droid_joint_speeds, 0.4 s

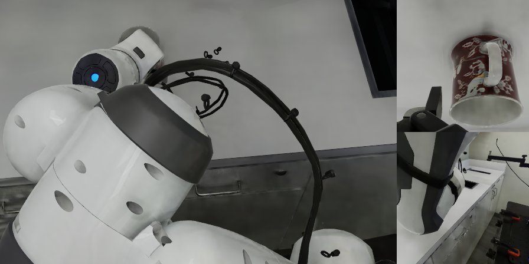R joints 70 39 -44 -133 31 186 22, 599 158 125, 55 -16 -82, 28 96 0, 88. Camera -46 164 1058, 46 -10 -88, -22 -98 0

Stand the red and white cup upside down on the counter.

[-0.34, 0.26, 0.27, 0.27, -0.02, 0.05, 0.07, 0.40]
